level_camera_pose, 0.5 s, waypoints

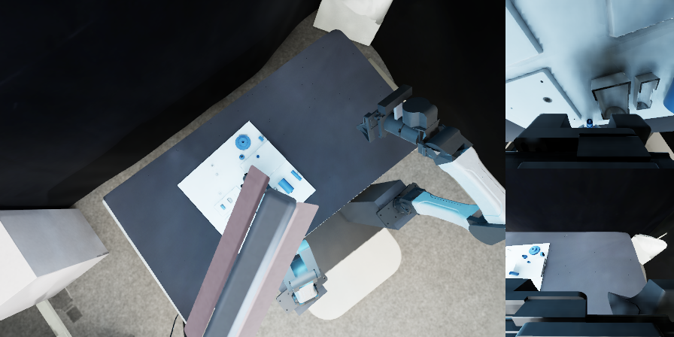R 371 843 266, -44 67 59, 80 0 60, 74. L 68 1045 -64, 13 95 -27, 90 0 43, 21. Camera 1075, 0 99 13, 100 0 0
R593711317456567559580500560074 L517761234513595473590500543021

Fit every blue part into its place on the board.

L517763234513595471590501543023
